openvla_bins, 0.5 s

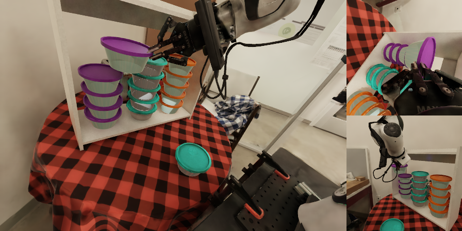R -59 -176 415, -92 25 29, -37 -80 -47, 11. Camera 494, 24 -80 -56

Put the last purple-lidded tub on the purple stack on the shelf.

82 117 149 127 131 129 0
